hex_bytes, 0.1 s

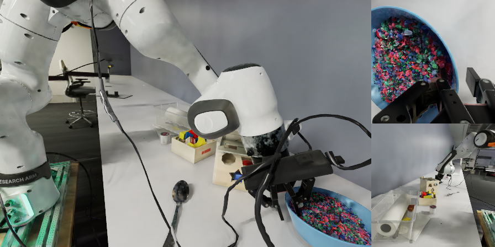R 251 312 332, 43 90 -9, -88 44 19, 31. Camera 360, 2 32 95, 100 -5 0

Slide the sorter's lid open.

800800800800800800A69
